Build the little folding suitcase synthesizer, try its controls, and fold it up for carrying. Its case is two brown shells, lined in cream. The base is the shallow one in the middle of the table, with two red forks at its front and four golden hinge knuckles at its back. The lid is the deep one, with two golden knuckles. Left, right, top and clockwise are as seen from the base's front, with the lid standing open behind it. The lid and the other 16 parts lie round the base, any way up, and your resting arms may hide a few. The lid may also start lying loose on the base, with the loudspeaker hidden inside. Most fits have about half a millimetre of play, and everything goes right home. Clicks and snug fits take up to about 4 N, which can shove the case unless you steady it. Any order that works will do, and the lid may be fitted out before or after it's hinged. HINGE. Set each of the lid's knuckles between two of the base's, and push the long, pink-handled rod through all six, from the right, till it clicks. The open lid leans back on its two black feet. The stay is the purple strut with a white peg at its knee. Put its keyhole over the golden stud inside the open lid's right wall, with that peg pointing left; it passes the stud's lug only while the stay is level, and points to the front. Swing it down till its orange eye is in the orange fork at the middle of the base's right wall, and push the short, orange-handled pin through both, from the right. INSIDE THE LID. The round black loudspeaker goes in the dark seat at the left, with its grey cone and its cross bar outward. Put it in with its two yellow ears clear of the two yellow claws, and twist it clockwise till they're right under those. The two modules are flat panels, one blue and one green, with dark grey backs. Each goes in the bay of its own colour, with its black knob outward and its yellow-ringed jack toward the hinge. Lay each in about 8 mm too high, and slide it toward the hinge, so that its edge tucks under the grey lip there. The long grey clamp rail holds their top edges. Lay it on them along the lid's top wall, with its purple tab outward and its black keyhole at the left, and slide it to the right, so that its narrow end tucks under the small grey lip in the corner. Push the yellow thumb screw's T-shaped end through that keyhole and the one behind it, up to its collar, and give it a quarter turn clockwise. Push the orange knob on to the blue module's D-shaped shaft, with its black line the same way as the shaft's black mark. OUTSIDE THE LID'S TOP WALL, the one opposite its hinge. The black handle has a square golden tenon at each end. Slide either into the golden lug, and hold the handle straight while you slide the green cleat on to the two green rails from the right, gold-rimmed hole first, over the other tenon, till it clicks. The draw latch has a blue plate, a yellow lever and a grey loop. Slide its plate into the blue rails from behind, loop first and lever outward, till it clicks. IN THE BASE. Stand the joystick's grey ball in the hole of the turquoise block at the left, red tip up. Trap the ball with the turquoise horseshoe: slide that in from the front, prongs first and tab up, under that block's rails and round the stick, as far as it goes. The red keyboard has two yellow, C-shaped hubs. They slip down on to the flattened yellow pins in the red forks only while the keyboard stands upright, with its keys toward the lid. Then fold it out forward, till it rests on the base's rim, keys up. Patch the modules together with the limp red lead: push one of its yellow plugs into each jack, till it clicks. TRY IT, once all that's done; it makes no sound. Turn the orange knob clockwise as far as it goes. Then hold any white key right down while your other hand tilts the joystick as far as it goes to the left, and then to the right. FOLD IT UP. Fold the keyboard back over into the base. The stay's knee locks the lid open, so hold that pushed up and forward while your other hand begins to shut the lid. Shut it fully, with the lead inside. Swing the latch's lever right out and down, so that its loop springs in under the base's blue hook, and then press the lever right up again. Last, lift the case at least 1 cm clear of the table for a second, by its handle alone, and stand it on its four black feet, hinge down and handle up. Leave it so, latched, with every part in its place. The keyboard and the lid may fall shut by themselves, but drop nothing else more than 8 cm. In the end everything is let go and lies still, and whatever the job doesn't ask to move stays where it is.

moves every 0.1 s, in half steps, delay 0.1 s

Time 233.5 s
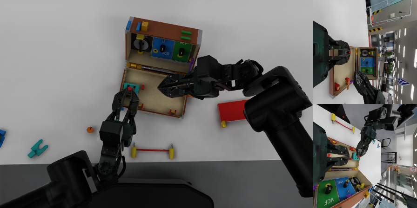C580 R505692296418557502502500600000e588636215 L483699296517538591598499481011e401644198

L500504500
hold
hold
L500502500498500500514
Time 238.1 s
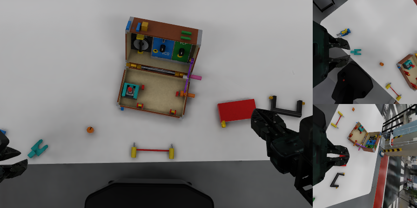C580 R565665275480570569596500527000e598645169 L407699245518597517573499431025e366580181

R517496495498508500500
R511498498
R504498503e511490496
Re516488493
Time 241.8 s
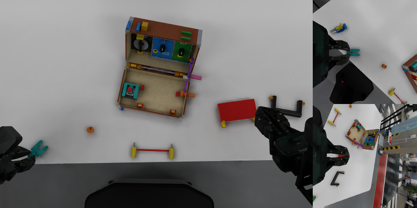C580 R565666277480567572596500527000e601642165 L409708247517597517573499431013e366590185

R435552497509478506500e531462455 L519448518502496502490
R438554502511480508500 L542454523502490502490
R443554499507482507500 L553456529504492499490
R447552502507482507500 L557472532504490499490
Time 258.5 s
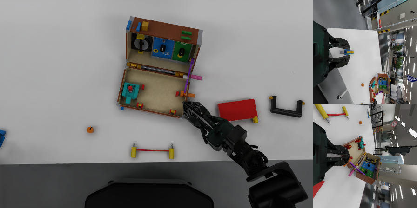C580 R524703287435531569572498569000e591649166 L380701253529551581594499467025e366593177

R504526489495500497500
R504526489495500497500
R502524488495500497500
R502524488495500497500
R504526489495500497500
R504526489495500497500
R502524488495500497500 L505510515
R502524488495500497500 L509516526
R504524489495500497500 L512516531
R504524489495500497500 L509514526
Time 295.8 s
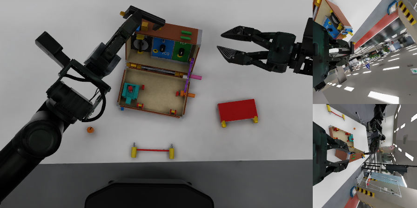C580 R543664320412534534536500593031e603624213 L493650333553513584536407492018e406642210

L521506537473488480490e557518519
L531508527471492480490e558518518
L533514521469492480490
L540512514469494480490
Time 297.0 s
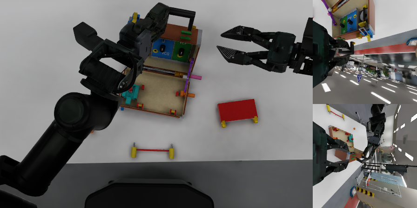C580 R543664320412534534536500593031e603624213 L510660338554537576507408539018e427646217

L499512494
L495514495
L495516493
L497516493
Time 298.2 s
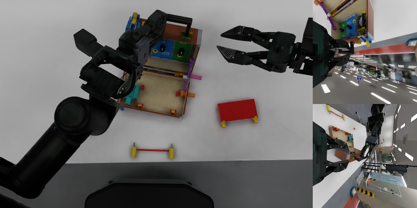C580 R543664320412534534536500593031e603624213 L509664336554537576507408539018e424645217

hold
hold
L492502500
L488502500502502500490
L488504498502504500490
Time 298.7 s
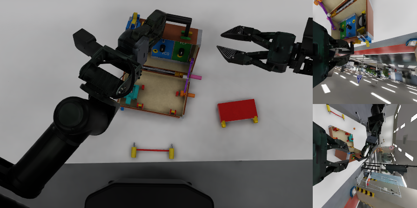C580 R543664320412534534536500593031e603624213 L509664336554537576508408539018e423645217

L492504498
L496504499
hold
hold
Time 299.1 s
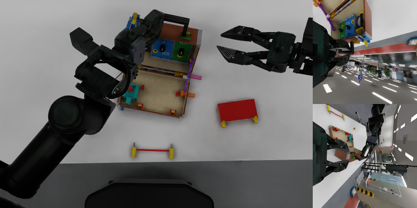C580 R543664320412534534536500593031e603624213 L507664336555536575508408538018e422645216

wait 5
L498504498
L495508495
L493506496
L492502500
L492502500
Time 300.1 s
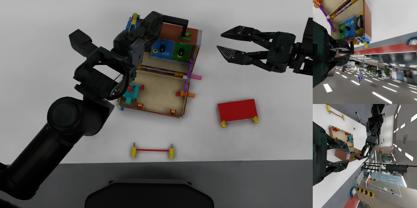C580 R543664320412534534536500593031e603624213 L507665335555536575508408538018e421645216

L492502500
L492502500
L489502502
L487502502
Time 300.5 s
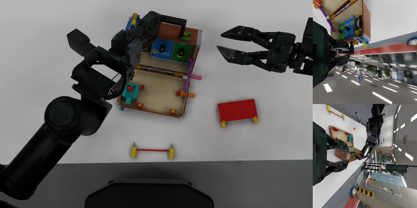C580 R543664320412534534536500593031e603624213 L506665335555536575508408538018e420645216

L487504504
L485504505
L483504505
L485502503
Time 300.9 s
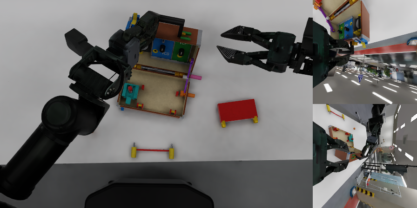C580 R543664320412534534536500593031e603624213 L504665336556536575508408538018e419645216

L489502502
L487502504
L485502505
L482504507
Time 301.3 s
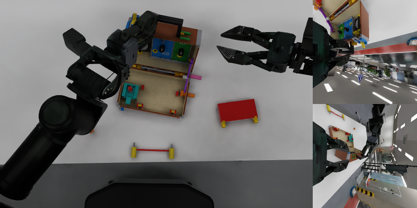C580 R543664320412534534536500593031e603624213 L503665336556536575508408538018e418644215

L480504506
L478504506
L478504508
L482504507
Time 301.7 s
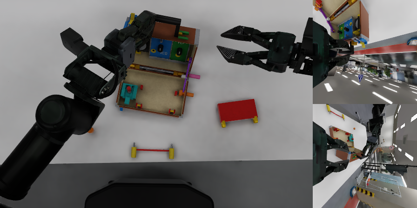C580 R543664320412534534536500593031e603624213 L502665336556535575508408538018e417644215

L484504507
L482504507
L480504506
L500500500500500500490
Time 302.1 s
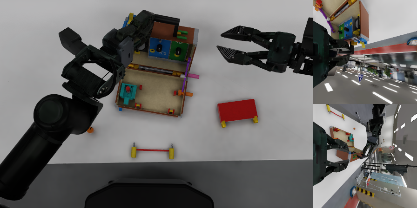C580 R543664320412534534536500593031e603624213 L501665336556535575508408538018e417644215

L500500500
hold
hold
hold
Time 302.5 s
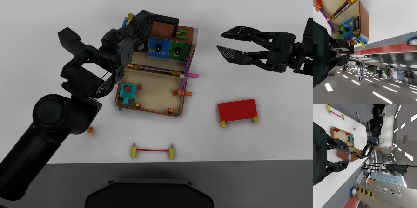C580 R543664320412534534536500593031e603624213 L501665336556535575508408538018e417644215

hold
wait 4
L500500502500496500490
L498502502500494502490
L500504500
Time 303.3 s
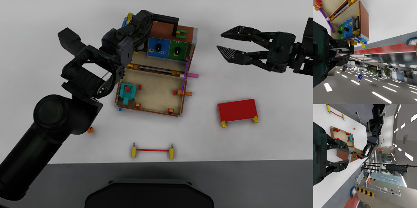C580 R543664320412534534536500593031e603624213 L500665336555536576507408538018e417644215

L500506498
L500508498
L498508498
L499508496
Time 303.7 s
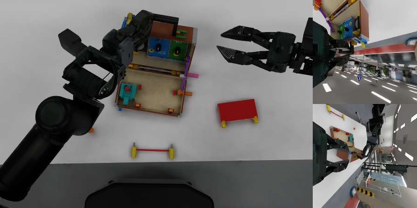C580 R543664320412534534536500593031e603624213 L500665336555535576507408538018e417645215

L499510496
L498510498
L498510498
L498510498
L499512496
L499512496
L498510498
L498510498
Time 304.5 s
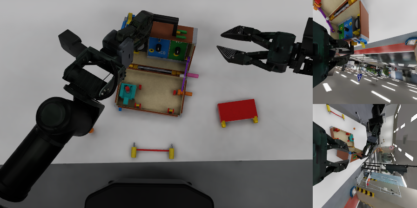C580 R543664320412534534536500593031e605624211 L500665336554535576507407537018e417645214

L498510498
L498510498
L498510498
L498508498
L498508498
R522510482498512498500 L498508498
R544520464496522497500 L498508498
R553528449495522497500 L498508498
R549528449496524497500 L498508498
R549528449496524497500 L498508498
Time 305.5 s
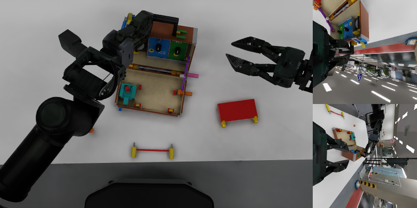C580 R551667315419535547550501586031e612623201 L500665336554535576507407537018e417645214

R547530446496522497500 L498508498
R547528448496524497505 L498508498
R549528447494524499505 L500508498
R547528448494522499500 L500508498
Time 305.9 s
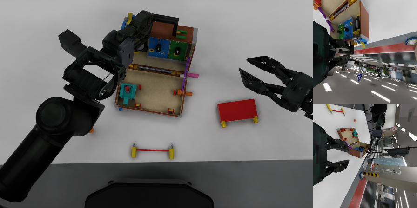C580 R561672306430536561566502575033e620617186 L500665336554535576507407537018e417645214

R547530448495524497500 L498508498
R547530446495524497500 L498508498
R545530448495522497500 L500506498
R547530448495522497505e515452476 L500506498
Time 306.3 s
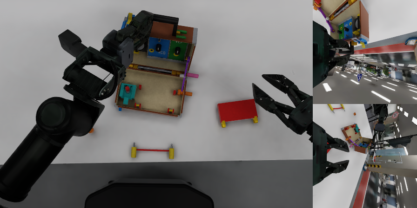C580 R572677297443539572579503561036e625607178 L500665336554535576507407537018e417645214

R547530446496524497505 L500506498
R545530448496524497500 L500506500
R543534445494522499500 L500506500
R545532446492524498500 L500506500
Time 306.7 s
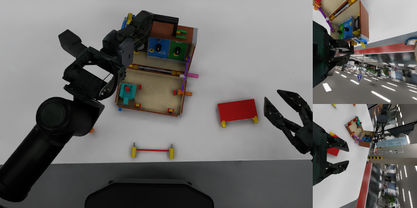C580 R584681287460540582590503543040e628597175 L500665336554535576507408537018e417645214

R543534447492522498500 L498506500
R541530447494522499500 L498506498
R547532446494524499500 L500506498
R545532448494524499500 L500506498
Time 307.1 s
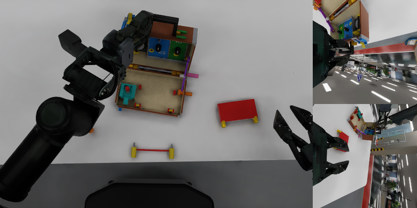C580 R594687277476543587597503526040e629591176 L500665336554535576507408537018e417645214

R547530450495524497500 L498506498
R547528450496524499500 L500506498
R544526452496524499500 L500506498
R547530450494524499500 L498506498
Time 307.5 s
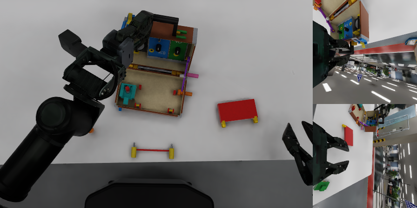C580 R604691269491545589600502509040e629591175 L500665336554535576507408537018e417645214

R547528450496524499500 L498506498
R546528452496524499500 L500506498
R549528450496526499500 L500508498
R550526453496526497500 L498508498
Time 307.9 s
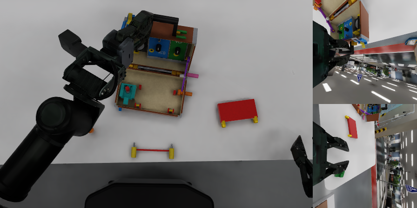C580 R615697259510547588599501488040e628594172 L500665336554535576507408537018e417645214

R543526456496522499500 L498508498
R528516473498514500500 L500508498
R525512476498512500500 L500508498
R525512478498512500500 L498508498
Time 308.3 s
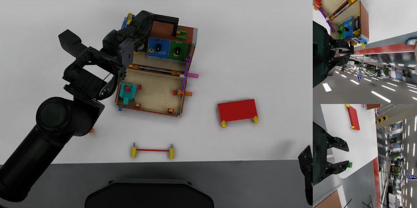C580 R621700253520548585597501477040e628597169 L500665336554535576507408537018e417645214

R523514476496512497500 L498508498
R520510482498510498500 L500508498
R513508486500506500500 L500508498
R513506488498506500500 L498508498
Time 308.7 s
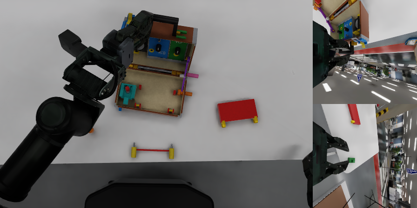C580 R626702249527549583595500469040e628598168 L500665336554535576507408537018e417645214

R513506488 L498508498
R510506490500504500500 L498508498
R510506490500506500500 L498508498
R510506490 L498508498
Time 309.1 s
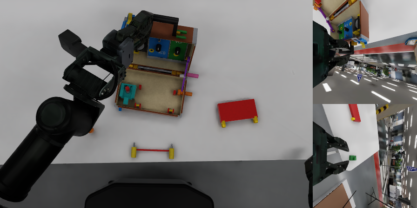C580 R628703247530549582594500466040e627599167 L500665336554535576507408537018e417645214

R505502495 L498508498
R503502496 L498508498
L498508498
L498508498
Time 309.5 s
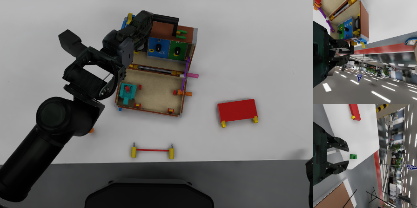C580 R629704246531550581593500464040e627600166 L500665336554535576507408537018e417645214

L498508498
L498508498
L498508498
L498508498
R507508516 L498508498
R511516527500502502500 L498508498
R512512533 L498508498
R509508528 L498508498
R510506522 L498508498
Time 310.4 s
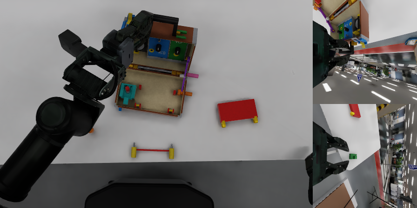C580 R630707250531551580593500464040e627602165 L500665336554535576507408537018e417645214

R509504518 L498508498
R507504516 L498508498
R505504515 L498508498
R505504517 L498508498
